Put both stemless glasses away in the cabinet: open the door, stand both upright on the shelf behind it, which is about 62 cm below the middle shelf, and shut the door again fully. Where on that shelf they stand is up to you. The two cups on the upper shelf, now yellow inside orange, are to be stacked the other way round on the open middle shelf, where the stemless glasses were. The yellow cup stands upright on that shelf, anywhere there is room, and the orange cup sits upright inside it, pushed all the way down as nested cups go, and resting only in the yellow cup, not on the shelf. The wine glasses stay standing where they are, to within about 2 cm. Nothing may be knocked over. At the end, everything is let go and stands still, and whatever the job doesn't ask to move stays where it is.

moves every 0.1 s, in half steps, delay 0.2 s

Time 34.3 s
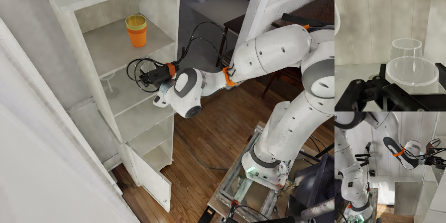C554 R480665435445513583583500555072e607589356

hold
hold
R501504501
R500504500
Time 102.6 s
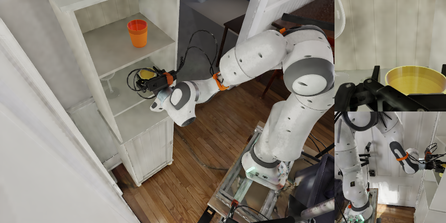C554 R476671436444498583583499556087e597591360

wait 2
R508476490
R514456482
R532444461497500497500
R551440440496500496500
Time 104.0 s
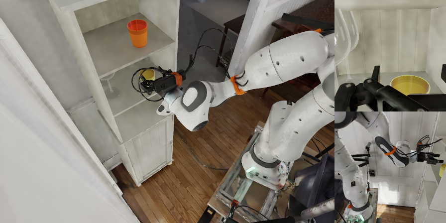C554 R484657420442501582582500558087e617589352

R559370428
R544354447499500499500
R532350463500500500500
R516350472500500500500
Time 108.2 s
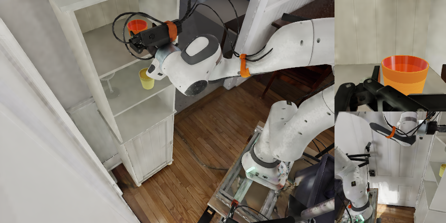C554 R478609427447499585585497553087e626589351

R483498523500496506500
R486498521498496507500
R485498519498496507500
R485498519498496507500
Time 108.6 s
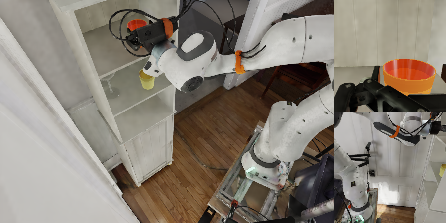C554 R476609430447499585585497553087e623589352

R485498519500498506500
R485498519
R489498515498496504500
R492498510498496504500
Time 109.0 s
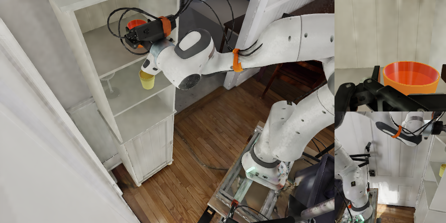C554 R474609432447499585585497553087e621589353

R497498506500496506500
R498496504500498506500
R500498503500498506500
R500498503500498506500
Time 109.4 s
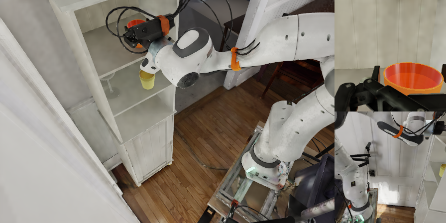C554 R473609434447499585585497553087e619589353

hold
hold
hold
hold
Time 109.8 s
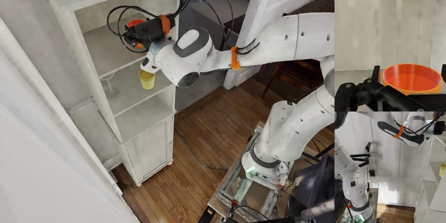C554 R473609434446498584584499554087e619589353

hold
hold
hold
hold
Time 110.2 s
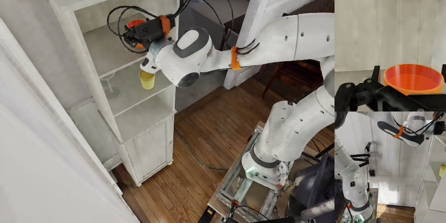C554 R473609434446498584584499554087e619589353

hold
R501500501500500500460
R500500500500500500460
R500500500500500500460
R500500500500500500460
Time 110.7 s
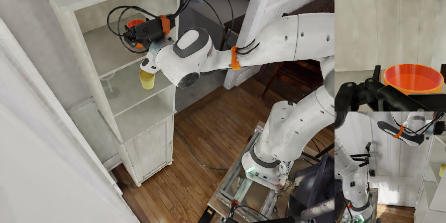C554 R473609434446498584584499554081e619589353

R500500500500500500460
R500500500500500500460
hold
hold
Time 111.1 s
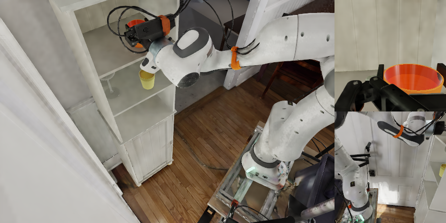C554 R473609434446498584584499554077e619589353

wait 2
R500492500
R500482500
R500474500
R500466500
R503472500
R503482500
R504490502
R506494500
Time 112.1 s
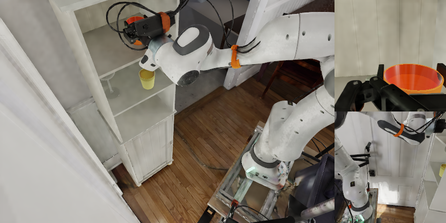C554 R472605434446496584584501554077e619589353

R506496500
R506496500
R507496502
R507498502
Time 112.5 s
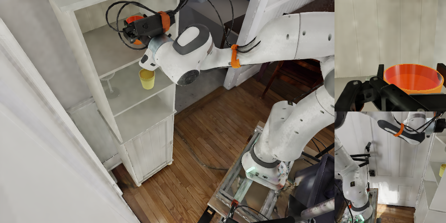C554 R472605434445496584584500555077e619589353

R507498502
R506500500
R506500497
R506500497
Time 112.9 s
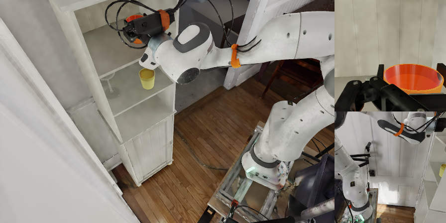C554 R472604434446497584584499554077e619589353

R504500499
R503502497
R503502497
R503504497
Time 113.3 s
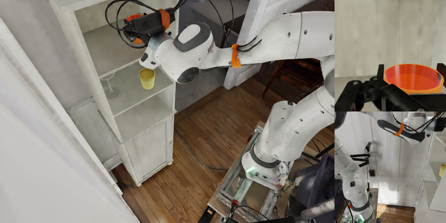C554 R472604434446498584584499554077e619589353

R503504497
R503504497
R503504497
R514502482
R524500464
R540500440
R552498421
R550496430
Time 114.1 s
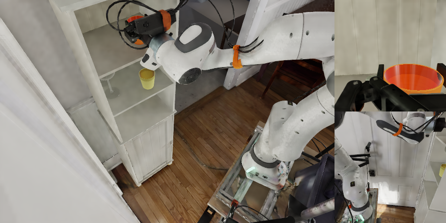C554 R474605432445499584584499555077e621589352

R556496431
R557498429
R551500440
R553500433
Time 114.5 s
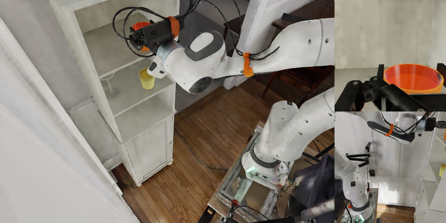C554 R480605422444499583583499556077e630590349

R557500429
R559500431501502501490
R558520436
R559540446
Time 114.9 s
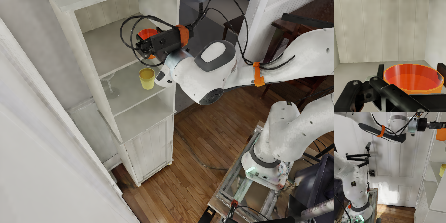C554 R486606412444500583583499556077e638592346

R546538467
R535554485
R524564497503502506490
R520578504504502507490
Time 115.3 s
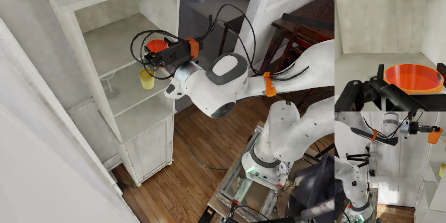C554 R493611404444501583583498556077e645594344

R513556502505502509490
R508554503508500509490
R506554503508498509490
R503564506508498509490
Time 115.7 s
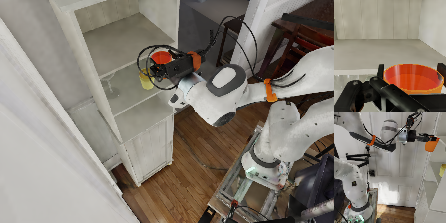C554 R496624405445503583583498555077e646595343

R500550506508498509490
R492554512508498509490
R484558518508498509490
R478554520508498509490
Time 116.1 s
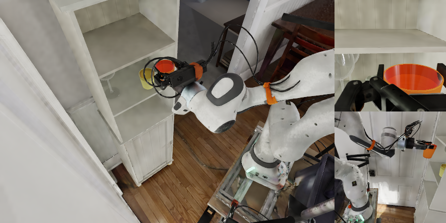C554 R499635405445503583583498555077e646594343

R458542540507498507490
R442528558507496507490
R436512560507496507490
R424500571504498507490
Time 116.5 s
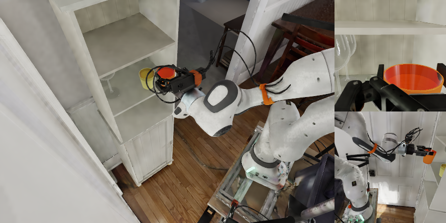C554 R499644409444502583583497556077e641593344

R413494576504498507490
R407490579504496507490
R415492566503494506490
R419496560503494506490
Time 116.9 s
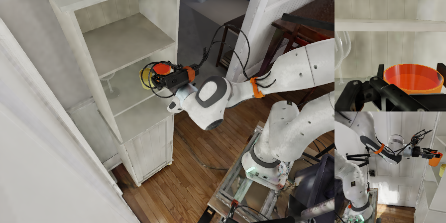C554 R494646418445500584584497555077e633590347

R425496551500494506490
R430494545501494507490
R434494541501492507490
R440496535503492506490
